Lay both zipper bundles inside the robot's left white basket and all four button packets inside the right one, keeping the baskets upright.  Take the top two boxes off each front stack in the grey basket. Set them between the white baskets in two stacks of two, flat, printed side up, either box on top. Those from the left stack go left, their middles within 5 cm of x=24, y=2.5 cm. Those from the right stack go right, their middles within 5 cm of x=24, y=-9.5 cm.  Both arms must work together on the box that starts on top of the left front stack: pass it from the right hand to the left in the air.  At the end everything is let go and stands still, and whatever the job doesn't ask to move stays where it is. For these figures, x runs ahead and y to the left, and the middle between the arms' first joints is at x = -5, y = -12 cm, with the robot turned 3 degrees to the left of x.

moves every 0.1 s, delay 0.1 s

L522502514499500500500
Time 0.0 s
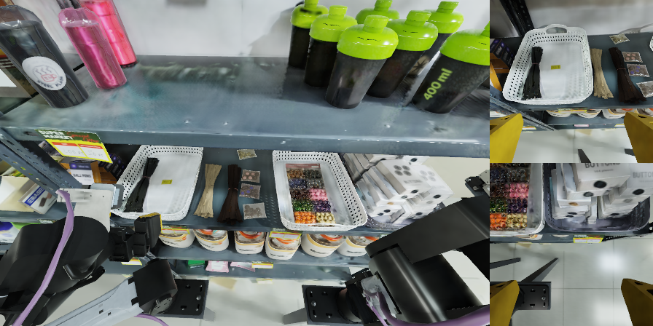C547 R607591295501589546600499499093 L441590302503554584600501496093

L544504527498499499500
L559514540495498500500
L563520546495496500500
L559523549497498495475
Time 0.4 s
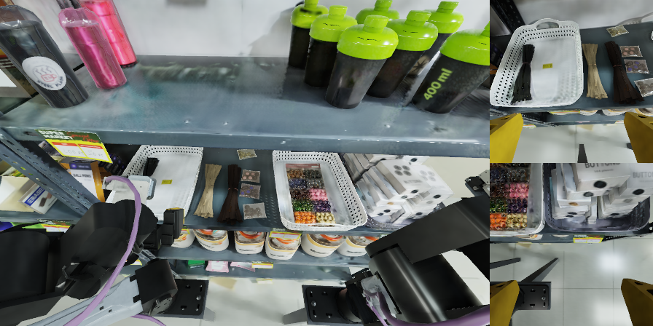C547 R607591295501589546600499499093 L451594309497560580600507498093

L565522551499505493475
L562523551501506490487
L559523553502506488500
L558523553504507486500
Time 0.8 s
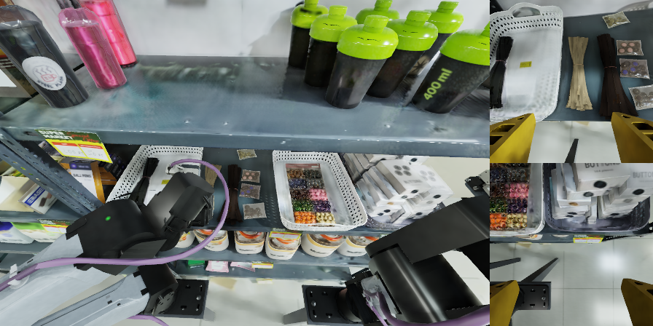C547 R607591295501589546600499499093 L467606323496567574600508498068

L557522554505508484500
L554524552505510484500
L551526550505510485500
L541530542503509488500
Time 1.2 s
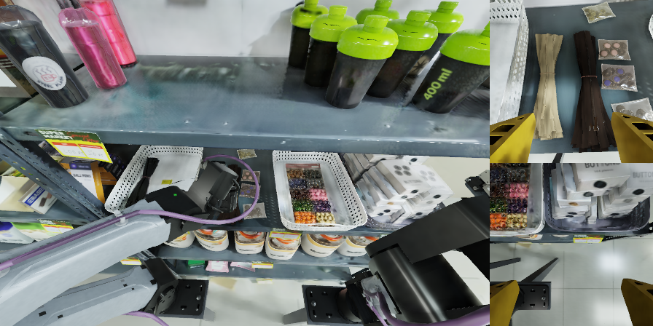C547 R607591295501589546600499499093 L482620336505571570600500493068

L533534534500508492500
L521533523498505496500
L513530515497504499500
L508515510499503499500
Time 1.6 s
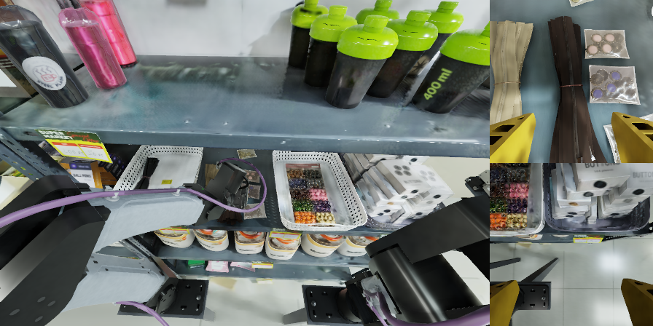C547 R607591295501589546600499499093 L489634344511575565599497488068

L505504508
L504497507503501498500
L503496506503501498500
L502497505
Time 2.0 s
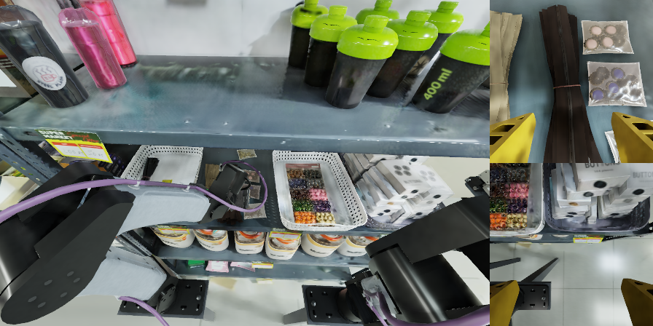C547 R607591295501589546600499499093 L491637345511576564599496487068

L501498504
L501499503
hold
hold
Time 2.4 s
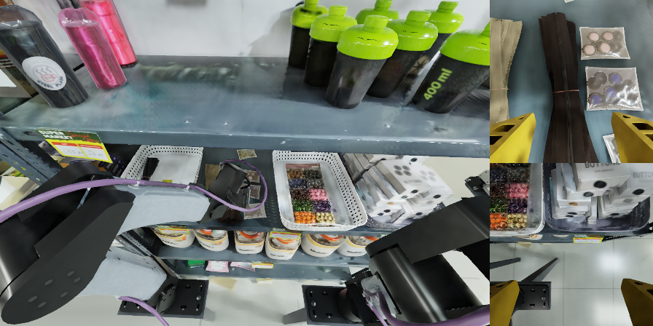C547 R607591295501589546600499499093 L491636346513574566599496486068

hold
hold
L499502499
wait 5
L497499499499498500500
L495496499498496500500
L495502499497496501500
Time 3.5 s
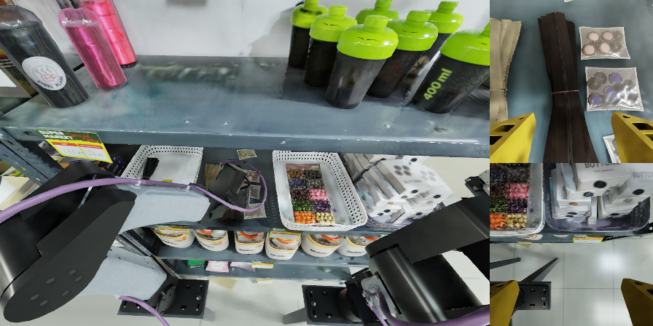C547 R607591295501589546600499499093 L491636347513574565599496486068

L496507499495497503500
L497514499494497504500
L498519500492497505500
L499517502493497504500
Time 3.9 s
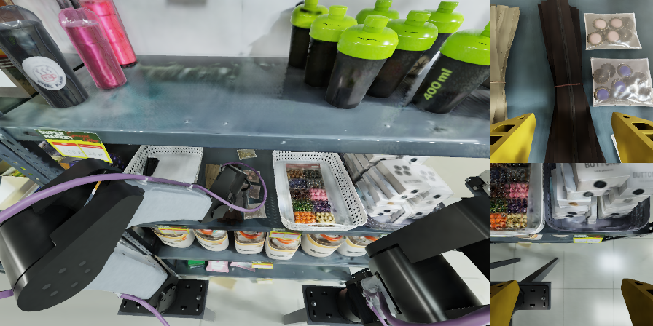C547 R607591295501589546600499499093 L490641345510578562599499486068

L501513504494497504500
L501506503496497502500
L499506500496497502500
L496506497496498503460
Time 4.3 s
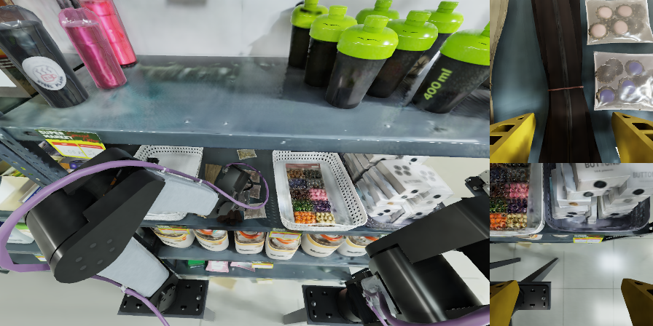C547 R607591295501589546600499499093 L491644347508580559599500487068

L496506496496498503460
L496506496496498503460
L496506495496498503460
L496506495496498503460
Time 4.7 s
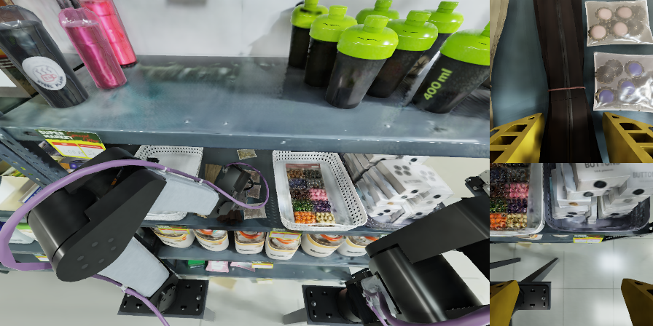C547 R607591295501589546600499499093 L491644347508580560599500487051

L495506495496498503460
L495493495500498500490
L496479495504499497490
L496472496507499495490
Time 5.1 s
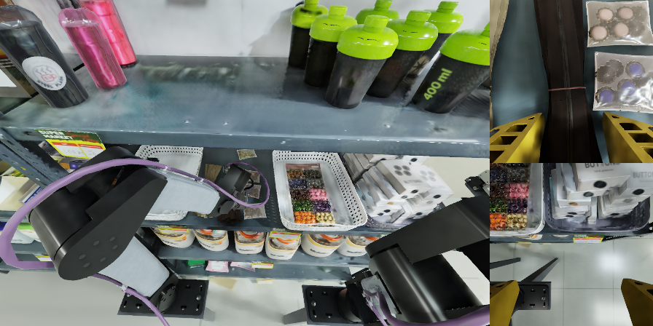C547 R607591295501589546600499499093 L491644347507580559599500488051

L498466497509499493490
L500471501509499493490
L501480502507499495490
L500487501505499497490
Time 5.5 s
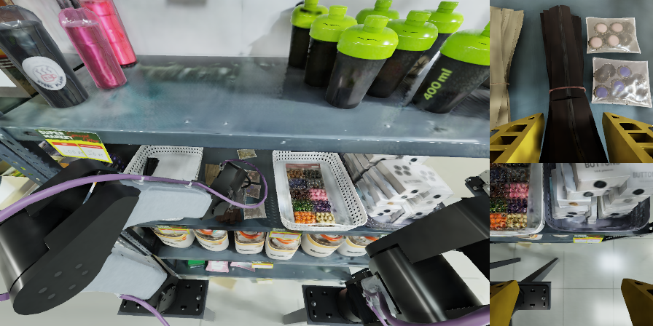C547 R607591295501589546600499499093 L490638346509578562599497488051

L501489501504499497490
L501488502505499497490
L501488502505499497490
L501488503505499497490
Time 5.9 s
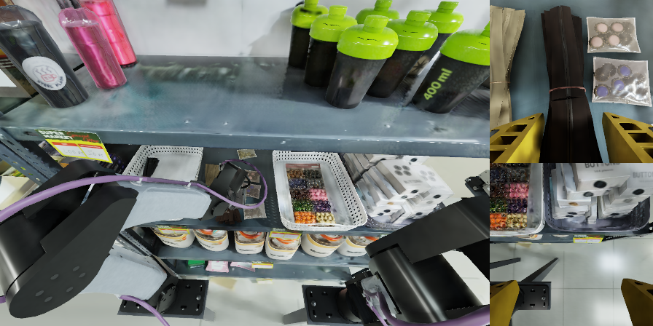C547 R607591295501589546600499499093 L489638345509578562599497489051

L502490504504499497490
L501494504503500498490
L501497503
L502497502
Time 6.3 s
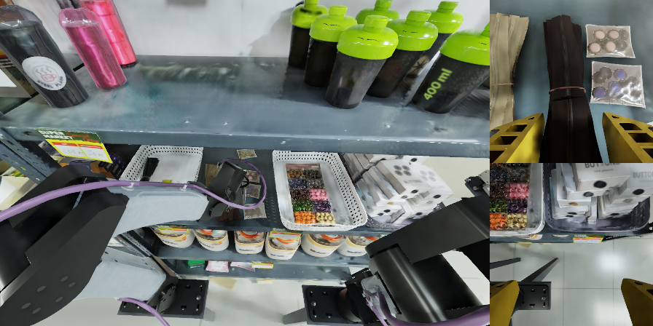C547 R607591295501589546600499499093 L489636346511576564599495489051

L502497503
L502497502
L501498502
hold
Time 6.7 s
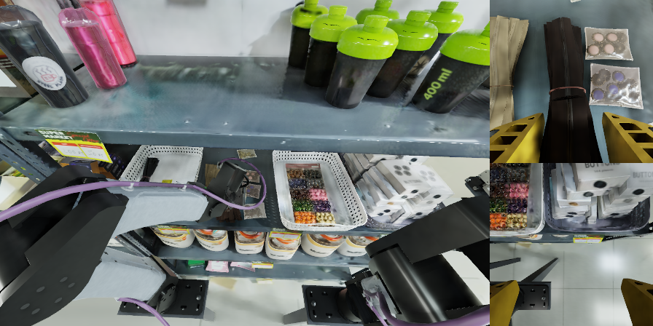C547 R607591295501589546600499499093 L490635346511575565599495489051

hold
hold
hold
L496479505512497502490
L492457510524495503490
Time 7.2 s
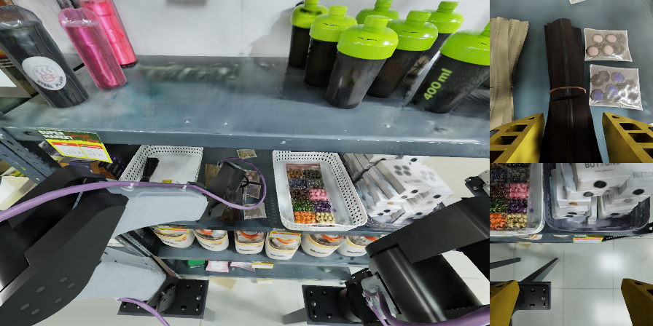C547 R607591295501589546600499499093 L490635346511575566599495489051

L491438510534494503490
L495429509537495502490
L496426506538496501490
L495426505538495501490
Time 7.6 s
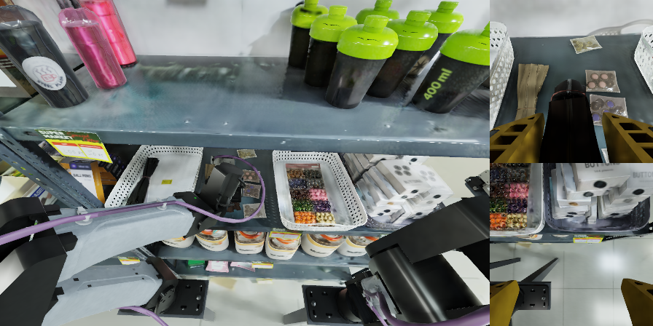C547 R607591295501589546600499499093 L488617348509551586600497492051

L496426502538496500490
L498425501538497500490
L487443504529497501490
L475461508521496501490
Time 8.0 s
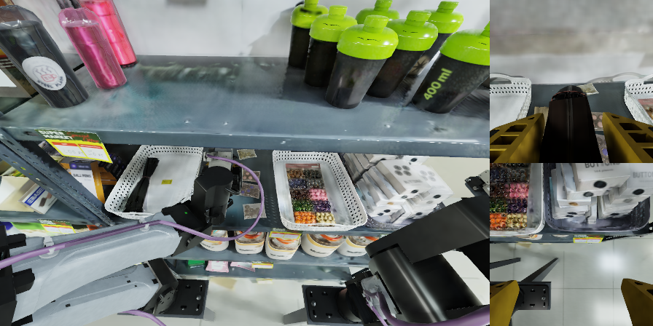C547 R607591295501589546600499499093 L487598349507518598600499493051

L459477514513493501490
L451487519509492501490
L451490521506493501490
L453491521506494501490
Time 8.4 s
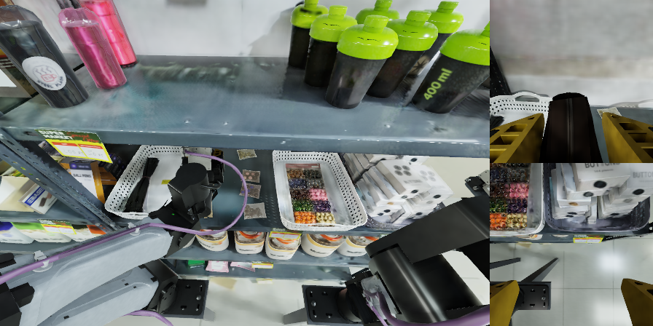C547 R607591295501589546600499499093 L470591354491504600600500509051

L455492521505495501490
L455495522504495501490
L456509524497496503490
L456517525493497504490
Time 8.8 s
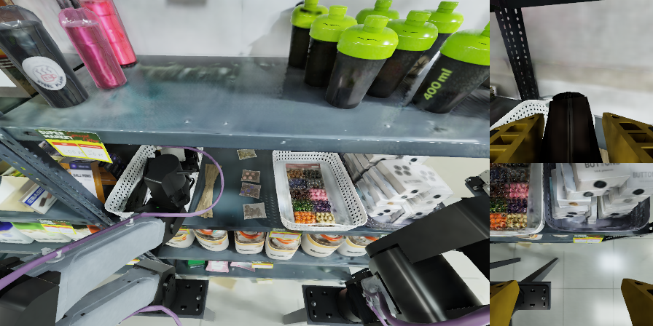C547 R607591295501589546600499499093 L449590360475501597597499525051

L462529522484499506490
L469536519478500508490
L484543513472506508490
L495554508467511508490
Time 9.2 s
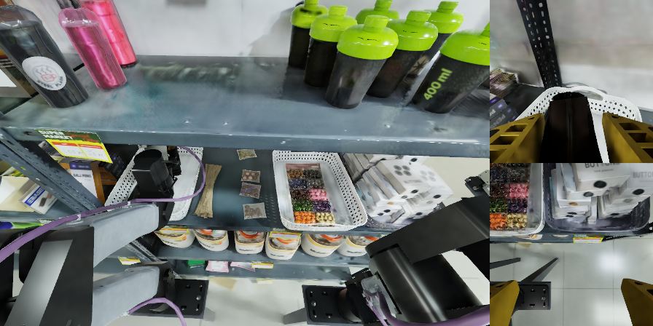C547 R607591295501589546600499499093 L432600363465515592594509534051

L500560498464516505490
L502562491463520503490
L499560482465520497490
L499557477468520493490
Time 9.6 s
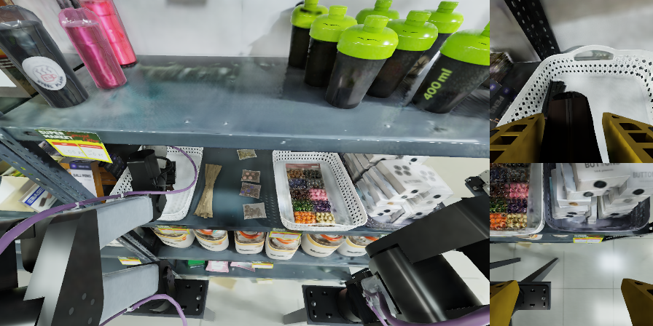C547 R607591295501589546600499499093 L428616361471542586595524521051

L494554481472514490490
L492551488476509488490
L498547500480508489490
L504541507484507490490
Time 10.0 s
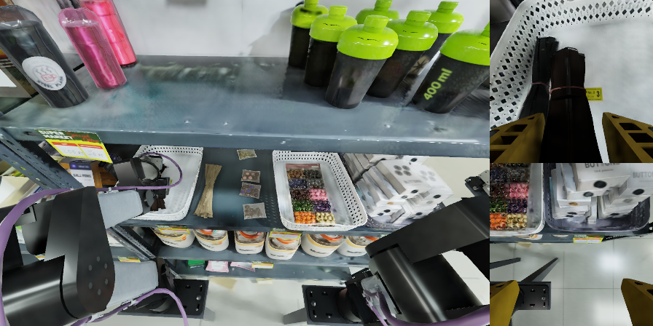C547 R607591295501589546600499499093 L422631354480565573597521508051

L508530506488506492515
L509522501491505493515
L510515498494504494513
L509511499496504494500
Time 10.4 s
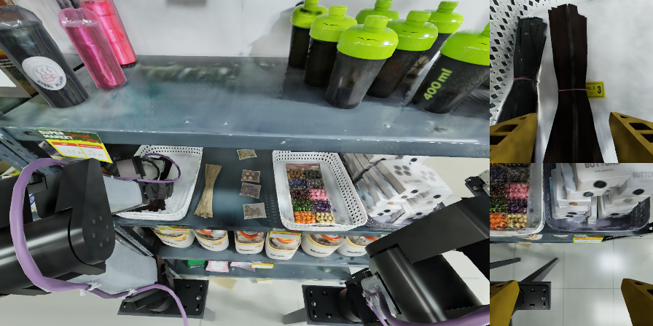C547 R607591295501589546600499499093 L421638356484572568598518504064

L508510500496503495500
L508509500496503495500
L506499498499502497500
L504486498504501499500
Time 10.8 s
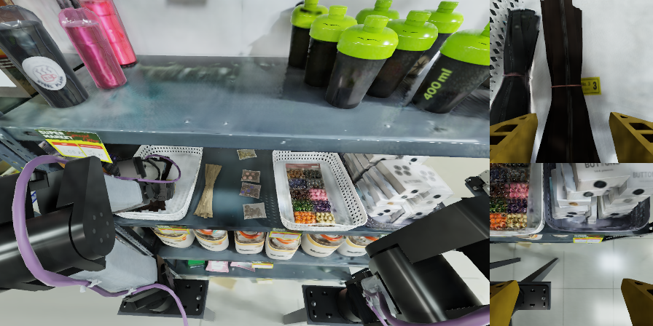C547 R607591295501589546600499499093 L423640355487574566599516502064

L502477497508501501500
L500471496510500503500
L500480494507500502500
L502493493
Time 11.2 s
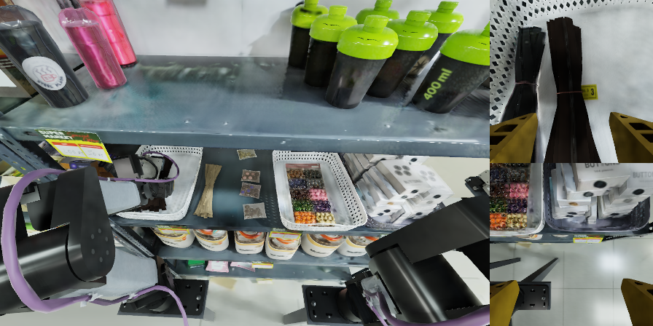C547 R607591295501589546600499499093 L423633356487569571599517502064

L502502493
L502504493
L502503493
L502503493
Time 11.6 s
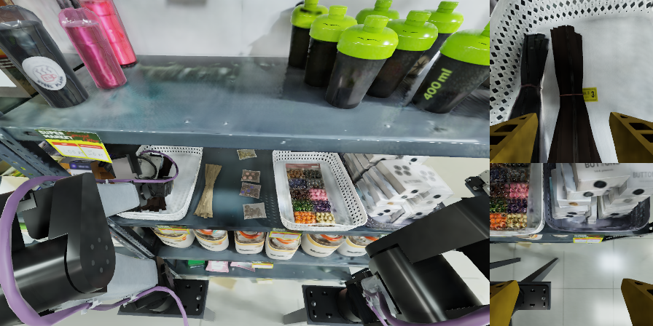C547 R607591295501589546600499499093 L423632356487568572599517503064

L501501495
L500499498
L500498500
hold
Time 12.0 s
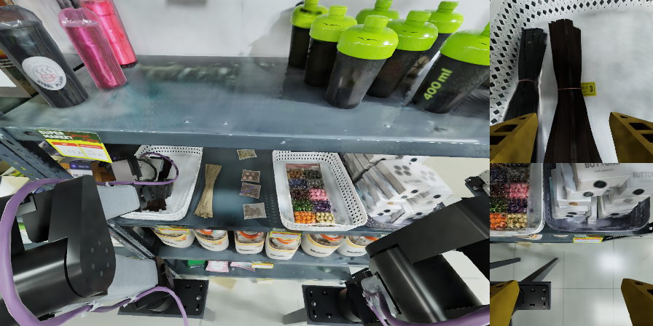C547 R607591295501589546600499499093 L423633354487569571599516503064

hold
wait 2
L506487504504489495500
L512475507507478490500
L529462513511478489500
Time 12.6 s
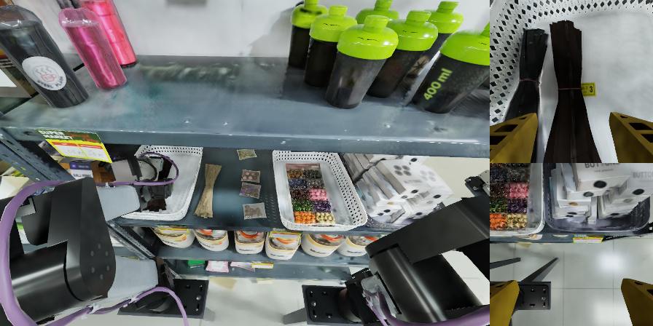C547 R607591295501589546600499499093 L424631354486568572599515506064

L539457517513481490500
L547463515511487495494
L552468513509490499494
L556478508507494502500
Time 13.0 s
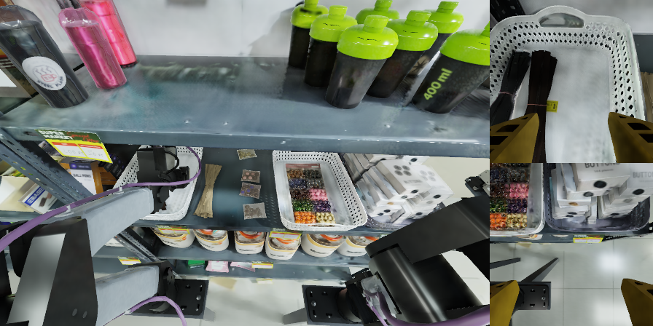C547 R607591295501589546600499499093 L442621358486561578599507512060

L557485504506495504500
L556494499505495504500
L557502497505494504500
L540522494500492503500
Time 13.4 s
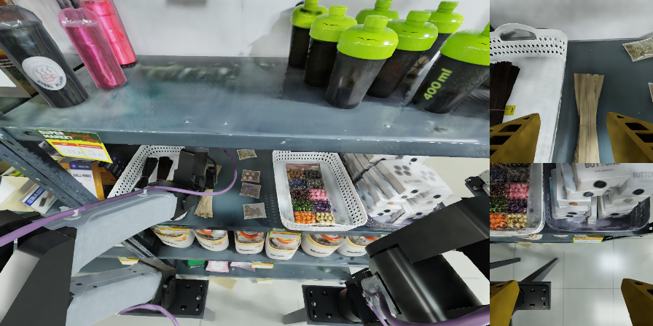C547 R607591295501589546600499499093 L466620357491558581599510504059

L525536493496491502500
L499533498496487501500
L484527500497485501500
L485514502500488501500
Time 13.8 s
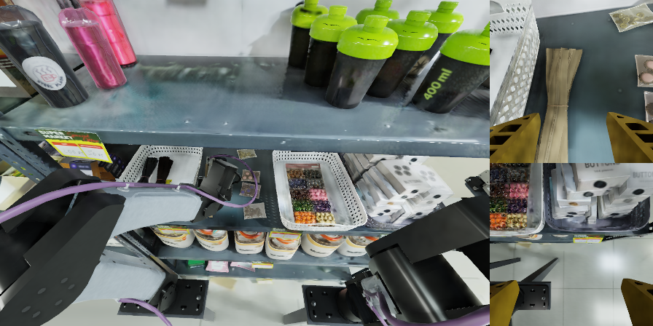C547 R607591295501589546600499499093 L475631353487564576599514505059

L489507502502491501500
L490504502502492501500
L491503503502493502500
L491503502502493502500
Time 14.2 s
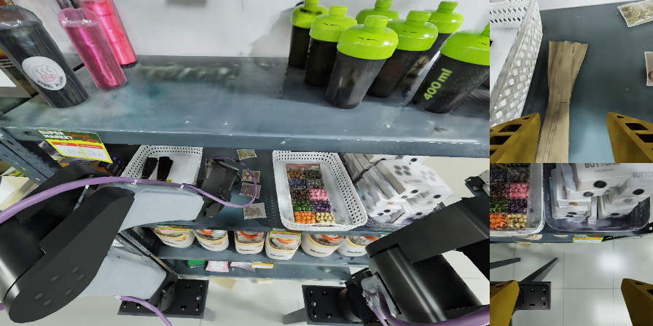C547 R607591295501589546600499499093 L474633353485565575599513508059

L492503502502494502500
L493502502501495502500
L495501501501496501500
L497500501
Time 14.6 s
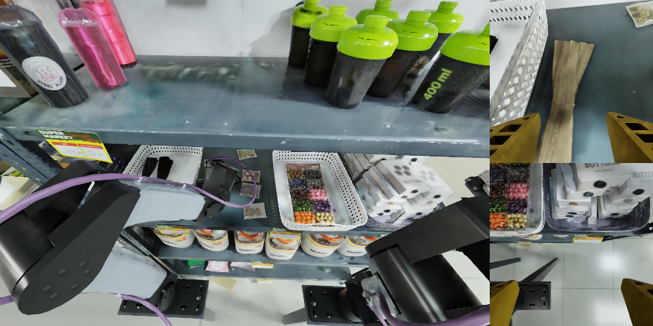C547 R607591295501589546600499499093 L472634353481564575598515512059

hold
hold
hold
hold
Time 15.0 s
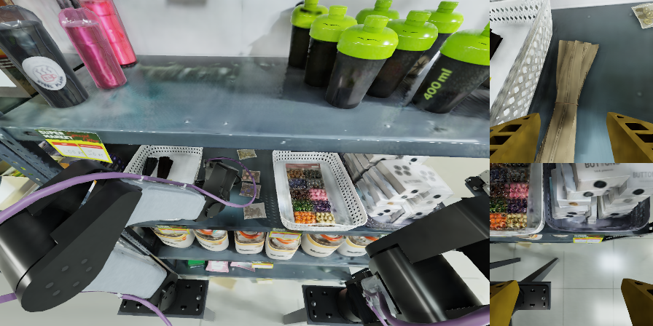C547 R607591295501589546600499499093 L471634353479563575598515515059

L497501501503502501495
L493502501507503502495
L492508500504503503500
L494512500500503505500
L497514503497502505500
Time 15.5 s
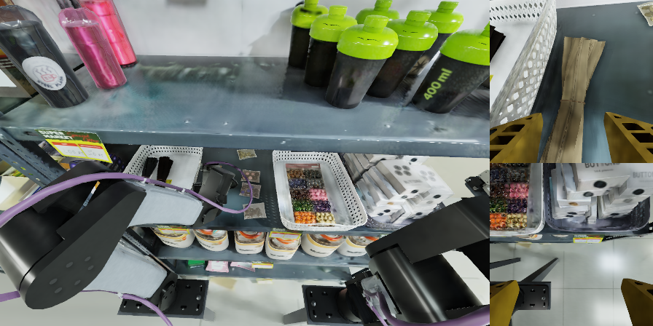C547 R607591295501589546600499499093 L469636353479561576598515515054

L496518502495501506500
L496519501494501506500
L497517502494501505500
L500510502496502504500
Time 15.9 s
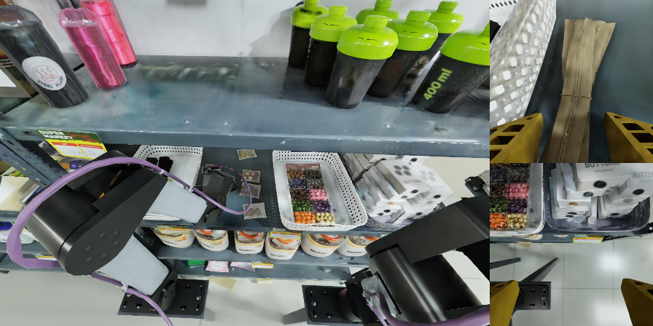C547 R607591295501589546600499499093 L467642353475563574597519516054

L500509499495503504500
L500510496494503504460
L500510495493503504460
L500508495494503503464
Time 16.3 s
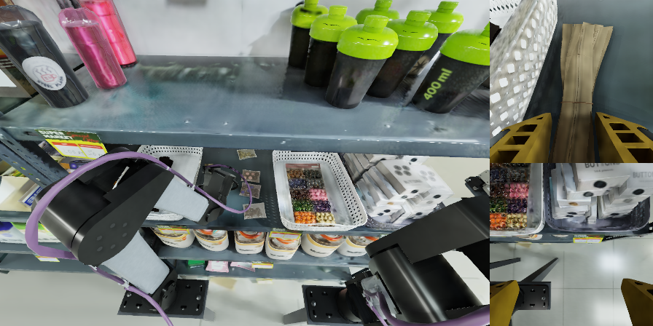C547 R607591295501589546600499499093 L467642355474561575596520517036

L501509494493504503465
L501509494493503503465
L500509494494503502465
L503495495499503499490
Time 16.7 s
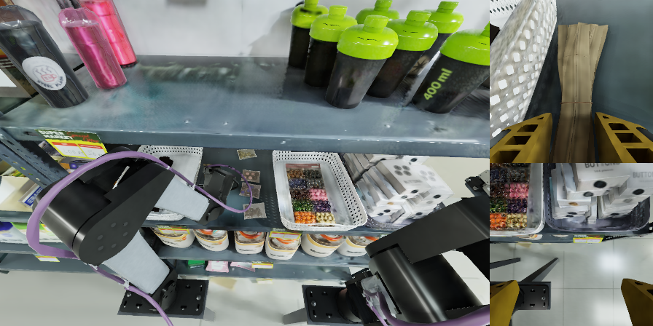C547 R607591295501589546600499499093 L467642355474562574596522516036

L506481495504504496490
L508473496507504494490
L509468497510504493490
L508472501511502494490
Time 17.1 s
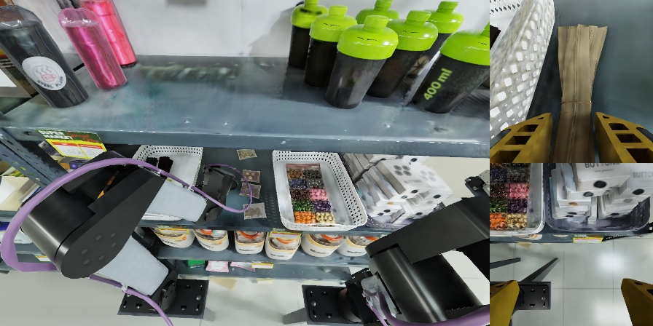C547 R607591295501589546600499499093 L468640353476563574597521513036

L507478502509501495490
L506484502508501496490
L505484503508501496490
L506483504508500496490
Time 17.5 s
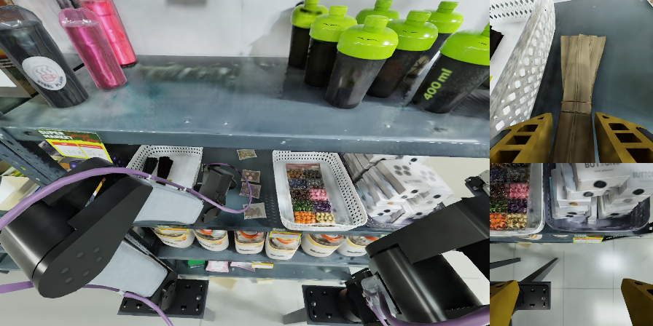C547 R607591295501589546600499499093 L468638353478562575597519512036

L506482505509500496490
L505483505508500496490
L503488504507499497490
L501492504505499498490
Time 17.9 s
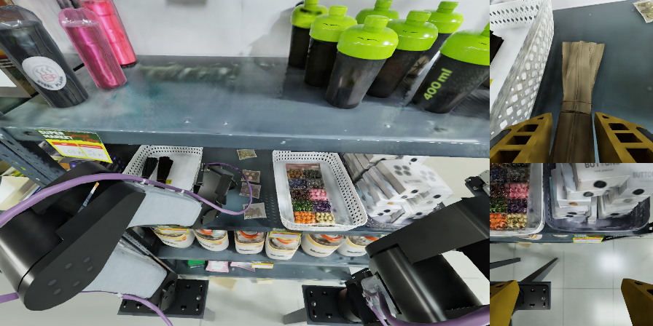C547 R607591295501589546600499499093 L469635353481560578598517512035

L501495503503499499490
L499497502
L499498502
L499498501
